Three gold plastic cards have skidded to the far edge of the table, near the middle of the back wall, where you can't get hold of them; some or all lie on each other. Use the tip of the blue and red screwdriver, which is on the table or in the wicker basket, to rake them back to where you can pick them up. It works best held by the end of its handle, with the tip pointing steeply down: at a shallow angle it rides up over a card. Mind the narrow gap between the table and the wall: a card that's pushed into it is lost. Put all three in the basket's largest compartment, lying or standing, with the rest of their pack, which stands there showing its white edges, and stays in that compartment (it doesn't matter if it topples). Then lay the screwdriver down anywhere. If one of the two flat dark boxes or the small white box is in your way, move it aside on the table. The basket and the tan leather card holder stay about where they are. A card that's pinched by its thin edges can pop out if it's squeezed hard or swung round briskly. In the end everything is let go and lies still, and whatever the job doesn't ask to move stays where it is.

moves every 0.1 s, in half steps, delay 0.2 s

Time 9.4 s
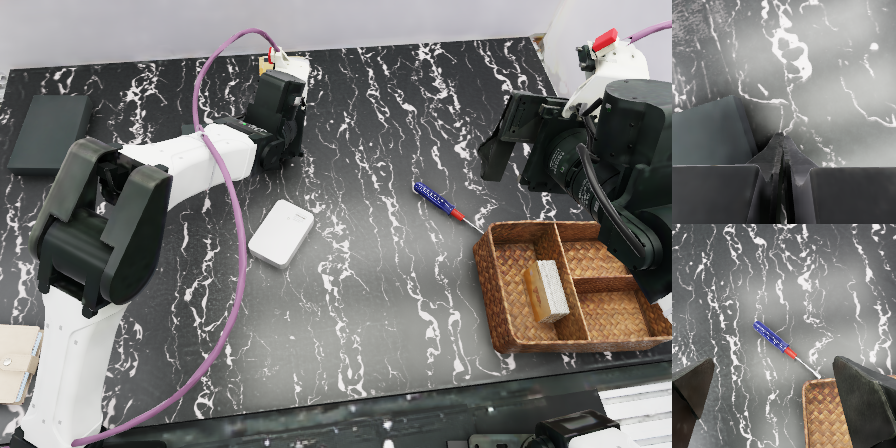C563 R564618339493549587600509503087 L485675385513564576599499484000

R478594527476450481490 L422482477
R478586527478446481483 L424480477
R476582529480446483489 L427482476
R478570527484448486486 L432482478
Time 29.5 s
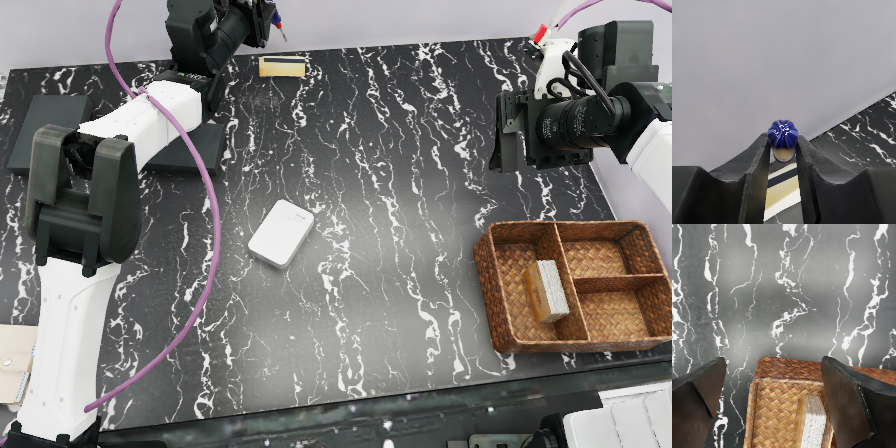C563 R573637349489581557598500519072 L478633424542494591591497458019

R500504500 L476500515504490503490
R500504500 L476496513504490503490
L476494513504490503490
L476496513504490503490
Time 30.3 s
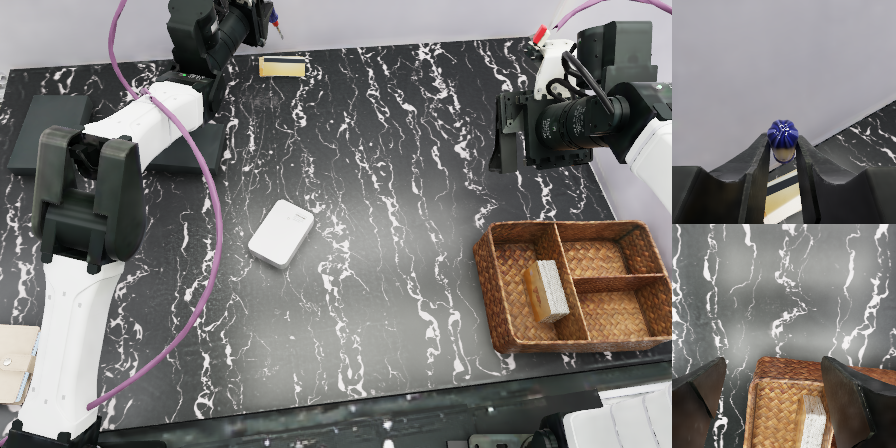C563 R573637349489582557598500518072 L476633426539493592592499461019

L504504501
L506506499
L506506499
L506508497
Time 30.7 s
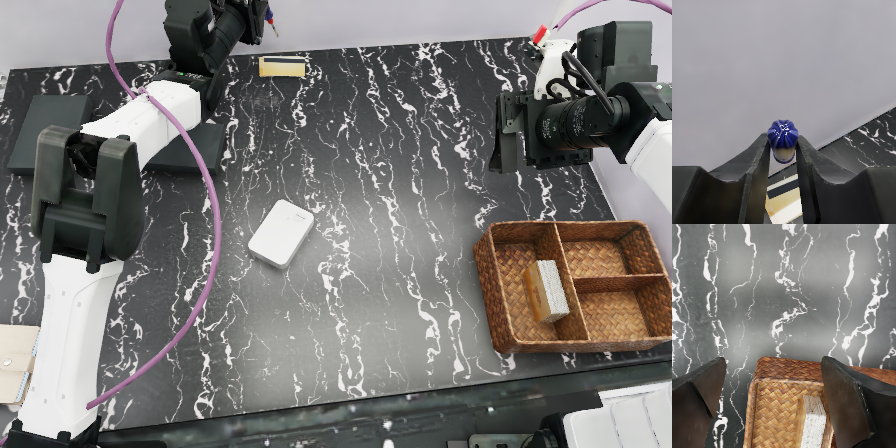C563 R573637349489582557598500518072 L475632426538493592593499462019

L505508497
L504506499
L502504498
L502504498
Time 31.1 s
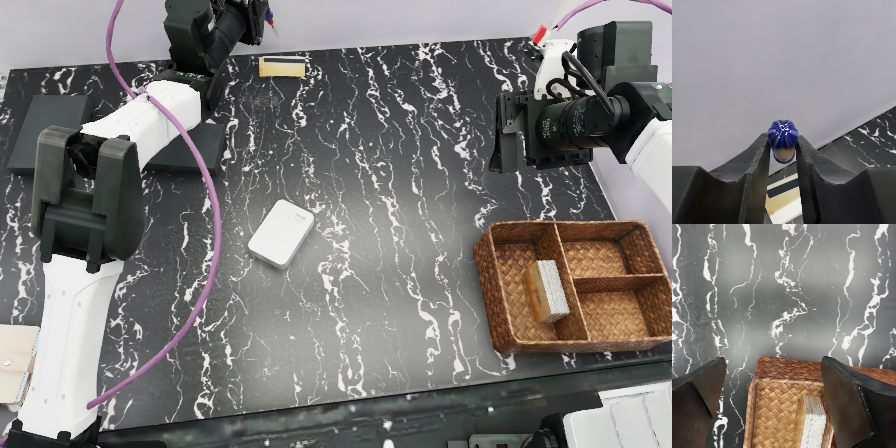C563 R573637349489582557598500518072 L475633426538494592593499462019

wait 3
L503518506
L506536515496500501490
L509552521494500503490
L509558523492500503490
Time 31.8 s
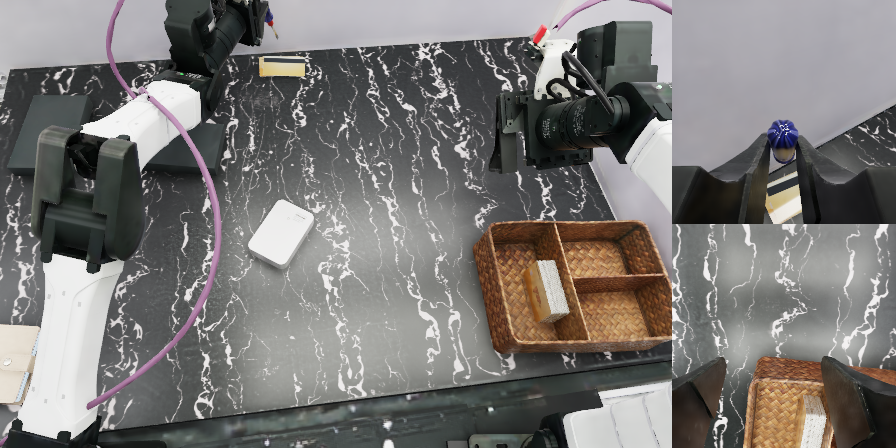C563 R573637349489582557598500518072 L475636427538495593593499462019

L507554519492500503490
L506544515494500503490
L505536511
L505532509497500504490
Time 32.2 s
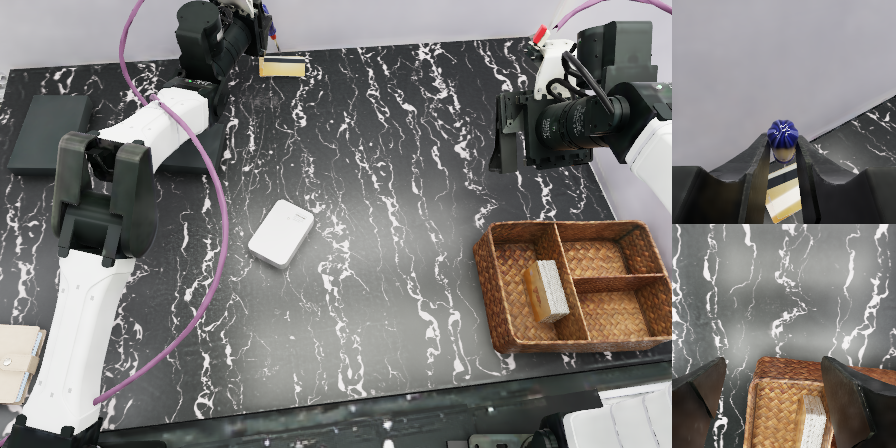C563 R573637349489582557598500518072 L476645430538500593593498462019

L504528503
L502526498495500503490
L500516486491500505490
L498508473489500505490
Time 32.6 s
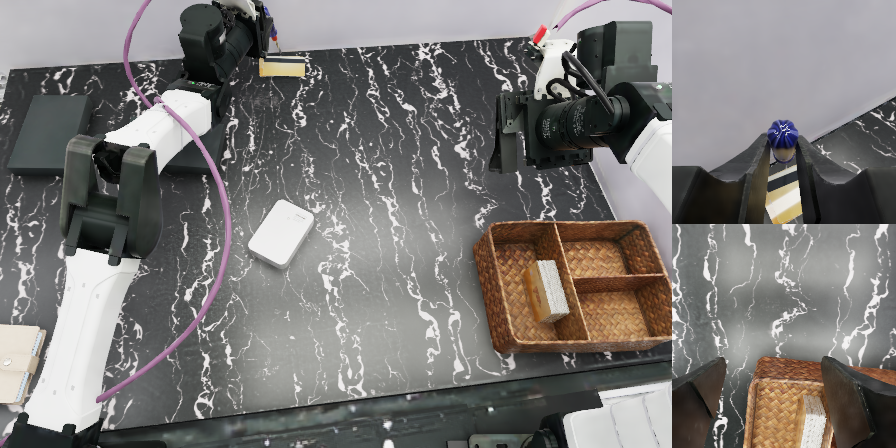C563 R573637349489582557598500518072 L476645431538498593593499462019

L504508458485500506490
L508504445481502509490
L516504431477504509490
L523504422477506509490
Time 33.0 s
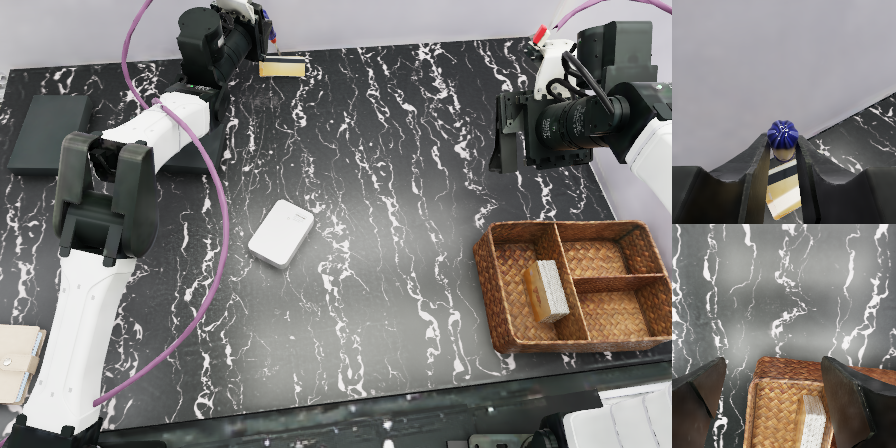C563 R573637349489582557598500519072 L475645428538500593593499462020

L526506415477506509490
L526508413479508509490
L525508411479508509490
L520510412481508509490
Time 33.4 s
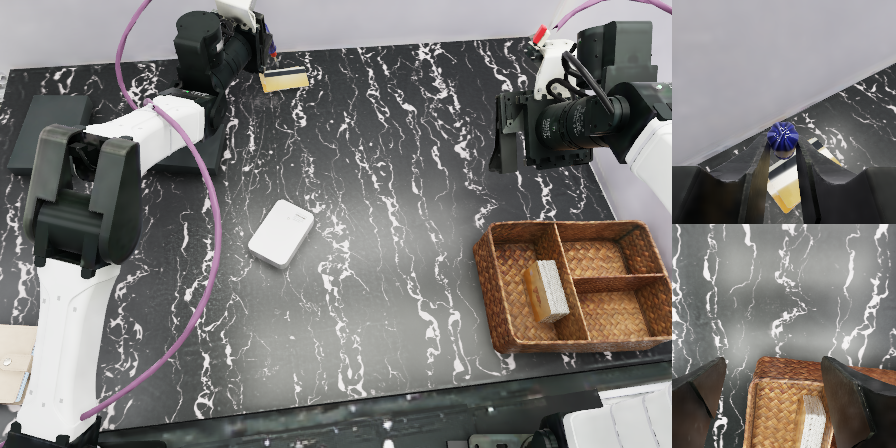C563 R573637349489582557598500519072 L477645416539510592592499461020

L516510431483506508490
L511500449487504504490
L507494461492504503490
L498460467498502500490
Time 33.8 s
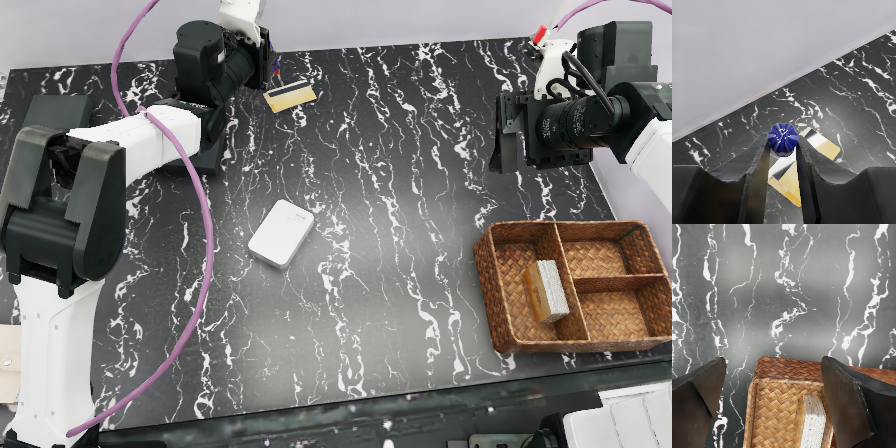C563 R573637349489582557598500519072 L479645409541514590591499459019

L492428471502502498490
L493430477
L497434481506502497490
L498444484506504497490
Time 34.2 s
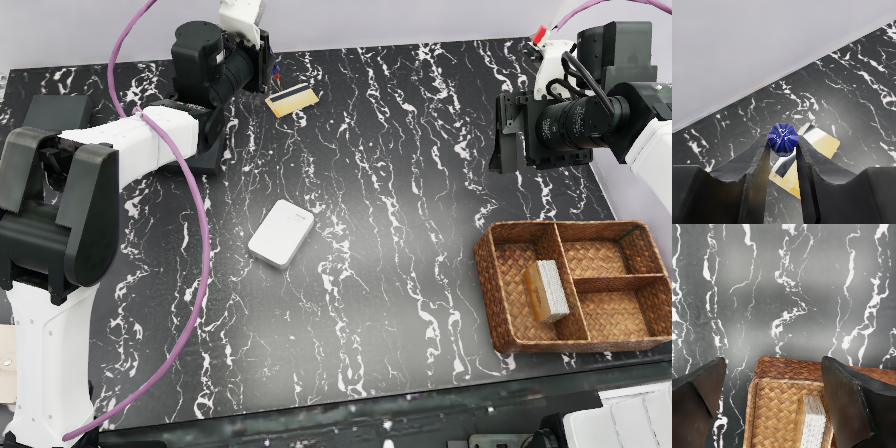C563 R573637349489582557598500519072 L479643407541516590591499459019

L500458484505504497490
L500462486505504497490
L504460484505504497490
L504462486505504497490
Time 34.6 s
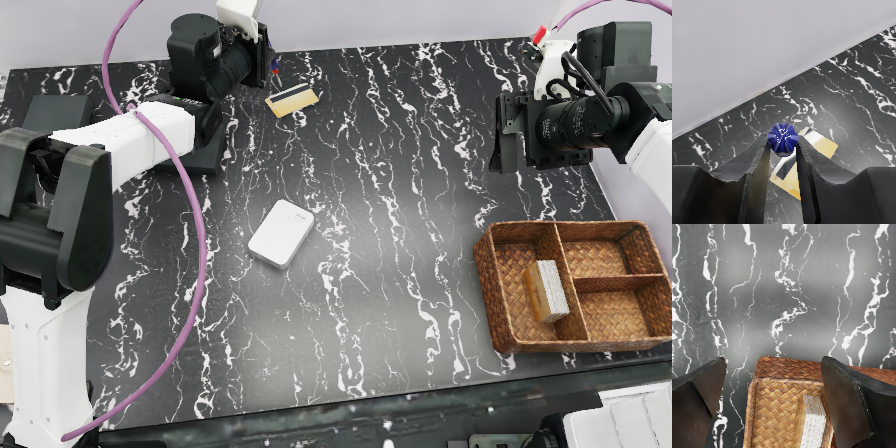C563 R573637349489582557598500519072 L479641406541516590591499459019

L503468490505502497490
L501482496
hold
L502514502
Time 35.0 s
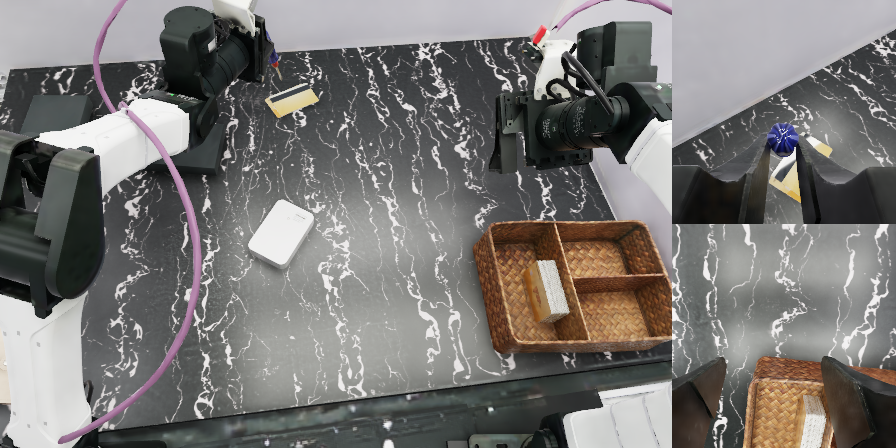C563 R573637349489582557598500519072 L479634404542512590591500458019

L502514502
L502512502
L500512502
L500512502
